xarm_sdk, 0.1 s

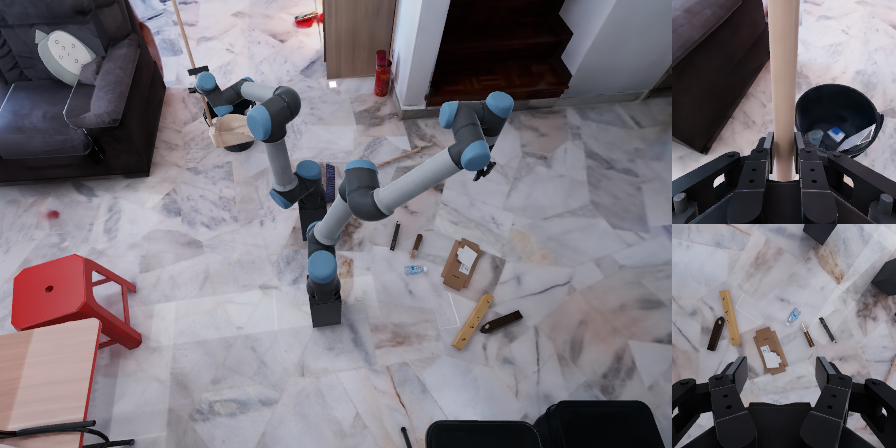R 521 -159 906, -5 -2 -100, -56 83 1, 60. L -472 715 656, -29 68 -68, 94 33 -8, 17. Camera -50 -978 1971, 8 53 -84, 99 -14 0
right.set_servo_cartesian([520.5, -159.1, 906.1, 179.6, -3.2, -146.1])
right.set_gripper_position(603)
left.set_servo_cartesian([-471.9, 715.1, 656.4, -173.6, -47.1, 104.7])
left.set_gripper_position(167)

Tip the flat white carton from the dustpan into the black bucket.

right.set_gripper_position(605)
left.set_servo_cartesian([-458.7, 687.8, 649.7, -180.2, -44.9, 110.2])
left.set_gripper_position(0)
